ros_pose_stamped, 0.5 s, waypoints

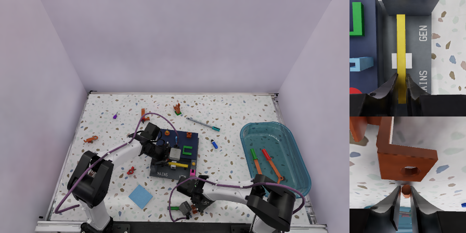R 157 -140 14, 13 -19 -97, 83 56 0, 14. L 287 56 56, -9 -69 -72, -99 13 0, 12. Camera -94 14 996, 56 1 -83, 1 -100 -1
right_pose: {position: {x: 0.1568, y: -0.1404, z: 0.0140}, orientation: {x: 0.464, y: 0.878, z: -0.055, w: 0.103}}
right_gripper: {position: 0.0142}
left_pose: {position: {x: 0.2871, y: 0.0562, z: 0.0559}, orientation: {x: 0.611, y: -0.697, z: 0.248, w: 0.281}}
left_gripper: {position: 0.0119}

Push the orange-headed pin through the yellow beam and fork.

right_pose: {position: {x: 0.1562, y: -0.1420, z: 0.0378}, orientation: {x: 0.462, y: 0.879, z: -0.055, w: 0.105}}
right_gripper: {position: 0.0000}
left_pose: {position: {x: 0.2871, y: 0.0562, z: 0.0556}, orientation: {x: 0.611, y: -0.697, z: 0.249, w: 0.281}}
left_gripper: {position: 0.0000}
